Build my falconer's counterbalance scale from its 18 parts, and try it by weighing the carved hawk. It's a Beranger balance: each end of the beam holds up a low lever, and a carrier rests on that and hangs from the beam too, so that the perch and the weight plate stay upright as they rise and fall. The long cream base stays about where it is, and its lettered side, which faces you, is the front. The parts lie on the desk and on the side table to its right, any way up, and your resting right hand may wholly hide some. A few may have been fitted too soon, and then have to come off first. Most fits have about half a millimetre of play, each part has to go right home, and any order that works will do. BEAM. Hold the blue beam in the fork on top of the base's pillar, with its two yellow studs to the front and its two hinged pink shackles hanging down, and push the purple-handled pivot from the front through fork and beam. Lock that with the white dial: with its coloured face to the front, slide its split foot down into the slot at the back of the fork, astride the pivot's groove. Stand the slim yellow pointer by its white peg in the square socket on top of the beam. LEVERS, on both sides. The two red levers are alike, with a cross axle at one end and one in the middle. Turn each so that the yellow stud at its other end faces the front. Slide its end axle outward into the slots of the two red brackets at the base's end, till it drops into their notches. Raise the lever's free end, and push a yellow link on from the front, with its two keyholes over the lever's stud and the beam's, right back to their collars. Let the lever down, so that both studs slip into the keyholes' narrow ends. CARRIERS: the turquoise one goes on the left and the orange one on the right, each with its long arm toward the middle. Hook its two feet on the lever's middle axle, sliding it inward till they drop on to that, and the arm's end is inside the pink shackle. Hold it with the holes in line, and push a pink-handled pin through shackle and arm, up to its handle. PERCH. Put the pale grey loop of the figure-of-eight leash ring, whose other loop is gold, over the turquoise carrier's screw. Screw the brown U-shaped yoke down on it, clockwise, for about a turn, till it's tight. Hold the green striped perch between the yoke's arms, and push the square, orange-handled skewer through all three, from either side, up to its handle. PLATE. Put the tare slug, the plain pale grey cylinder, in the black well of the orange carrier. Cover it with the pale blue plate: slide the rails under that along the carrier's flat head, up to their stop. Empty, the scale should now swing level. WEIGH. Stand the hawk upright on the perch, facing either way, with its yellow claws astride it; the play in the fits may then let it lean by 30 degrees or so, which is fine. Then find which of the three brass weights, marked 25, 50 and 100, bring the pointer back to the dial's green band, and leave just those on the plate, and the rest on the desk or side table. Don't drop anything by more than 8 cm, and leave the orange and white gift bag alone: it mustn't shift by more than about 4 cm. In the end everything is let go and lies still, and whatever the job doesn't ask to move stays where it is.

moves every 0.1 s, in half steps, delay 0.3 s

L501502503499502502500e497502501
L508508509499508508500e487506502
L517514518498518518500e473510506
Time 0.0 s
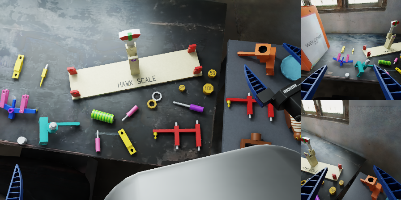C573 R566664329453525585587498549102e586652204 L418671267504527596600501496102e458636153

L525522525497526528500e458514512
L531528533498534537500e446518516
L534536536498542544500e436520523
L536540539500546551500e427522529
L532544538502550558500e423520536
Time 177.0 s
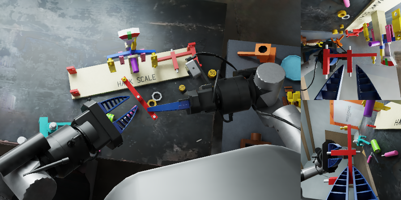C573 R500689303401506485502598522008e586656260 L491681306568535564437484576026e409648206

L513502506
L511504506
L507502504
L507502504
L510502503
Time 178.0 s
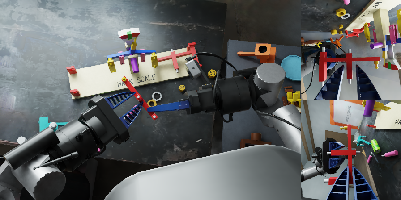C573 R500689303401506485502598522008e586656260 L495683309568535564437484576026e412651209

L507502504
L509502505
L508502502
L508502502
L508502502
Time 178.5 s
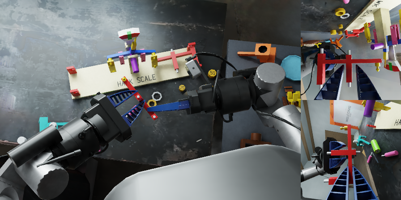C573 R500689303401506485502598522008e586656260 L496684311568535564437484576026e413652210

L506502502
hold
L503500499498500499474
L503498499498500499474
L503498499500500500487
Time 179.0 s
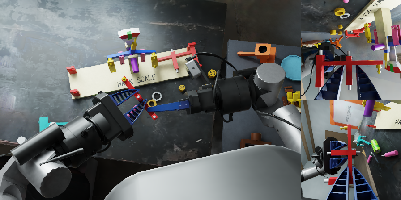C573 R500689303401506485502598522008e586656260 L497684311568535564437484576026e414653211

L502498501500500500489
L502500501501500498489
L500498500501500498489
L500500500
hold
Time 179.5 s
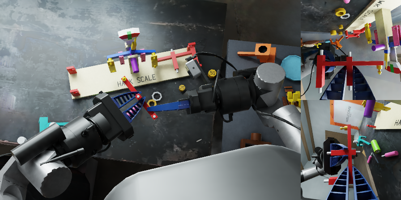C573 R500689303401506485502598522008e586656260 L497684311568536564437484576012e414653211

hold
hold
R500500500500500500514
R500500500500500500512
R500500500500500500509
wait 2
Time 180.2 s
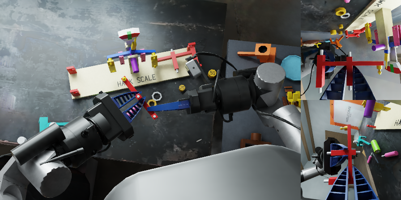C573 R500689303401506486502598522009e586656260 L497684311568535564437485576012e414653211

hold
R510500501
R520500502
R534498507
R539494509
R537484508
R532474506
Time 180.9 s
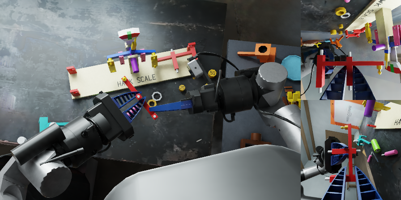C573 R502689303401505485502598522018e587656260 L497684311568535564437485576012e414653211

R523464506
R518460504
R510476501
R506492502
hold
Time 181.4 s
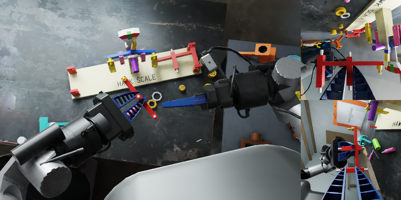C573 R509683304401505485502598521018e592654259 L497684311568535564437485576012e414653211

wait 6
L490498505502508513490
L480498510507518525490
L483492513506514521490
L484494512505512518490
L480494510506516521490
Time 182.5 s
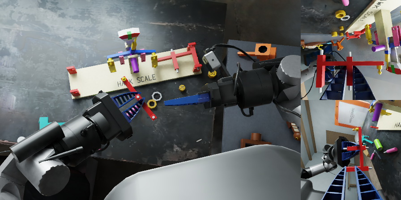C573 R510680304401505485502598522018e594653258 L496685312569539562441481578012e413652213

L477492512506516521490
L477496512504514520490
L477496512503516522490
L475494513505516523490
L474492515506516521490
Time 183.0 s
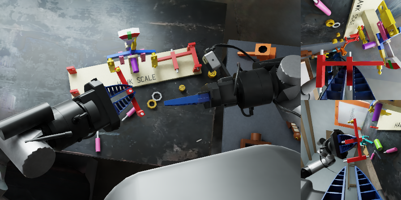C573 R510680304401505485502598522018e594653258 L490683314568548555456467584012e406644222

L475496513504514520490
L472496514504514520490
L482496509504510514490
L482496511504510514490
L479500508503512518490
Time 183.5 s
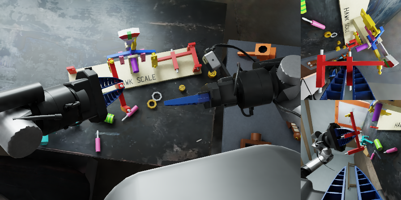C573 R510680304401505485502598522018e594653258 L485682317566558548473458587012e402637229

L472498514504514520490
L480498508504510514490
L480498510504510514490
L476502509503512518490
L472500514504512520490
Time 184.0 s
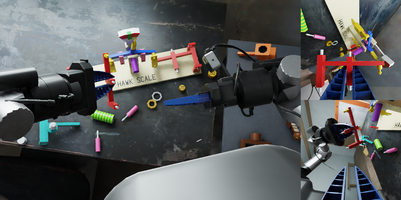C573 R510680304401505485502598522018e594653258 L479681320561566543491451587012e401632235

L480500510504510514490
L480502510502510513490
L476506509503512518490
L475504513504514520490
L480504510503510516490
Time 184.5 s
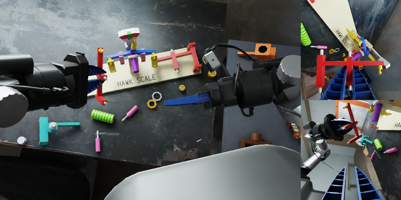C573 R510680304401505485502598522018e594653258 L473681323556573540506448585012e401628239

L480504510504510514490
L478510510503514518490
L475510513504514520490
L484506510504510514490
L483508507502510513490
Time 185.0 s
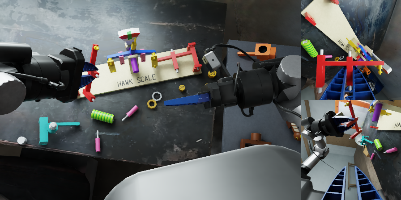C573 R510680304401505485502598522018e594653258 L467683325548579537523448582012e401625243

L480512508503512518490
L477512513504514520490
L485510508504510514490
L485512508504510514490
L482516509503514518490
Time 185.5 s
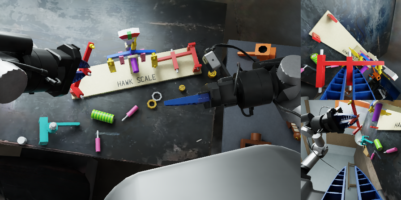C573 R510680304401505485502598522018e594653258 L462685328540585535540450577012e402623247

L479516512504514520490
L487512508504508514490
L490514505502510513490
L487520508503514518490
L484520512504516520490
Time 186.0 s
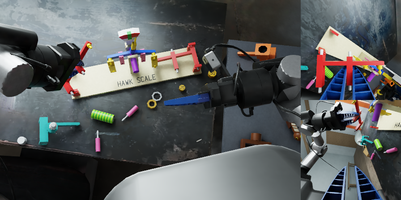C573 R510680304401505485502598522018e594653258 L457688331531589534554454570012e404622250

L490514505502510513490
L490516505504508514490
L487522506504512520490
L487526506503516522490
L494514506502510513490
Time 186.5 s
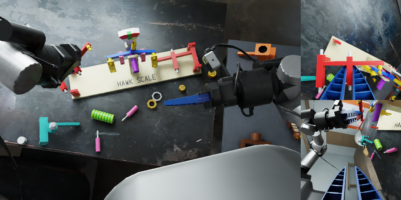C573 R510680304401505485502598522018e594653258 L453692333522591535567460562012e406621253

L494516504502510513490
L493522508504514520490
L494526506504516520490
L496526507505516523490
L496528507507518525490
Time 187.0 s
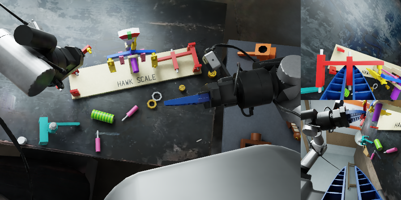C573 R510680304401505485502598522018e594653258 L450697335511593536579470553012e409622255

L501524504504516520490
L503524503504516520490
L504524506505516523490
L508524502503516522490
L508518501504514520490
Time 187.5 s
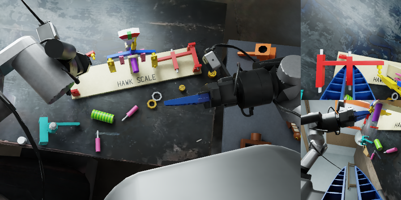C573 R510680304401505485502598522018e594653258 L449703336499592540590484540012e413624258

L510514501504514520490
L515514501503514518490
L512510502502510513490
L510506501501506509490
L510504501502504507490
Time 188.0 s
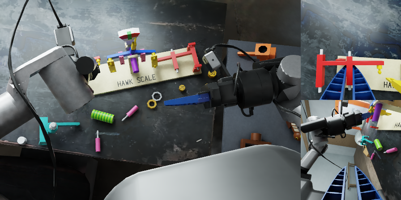C573 R510680304401505485502598522018e594653258 L451708337488589544596500527012e417626261

L513502500503504505490
L511502499
L511502499501502504490
L510502501
L508500501
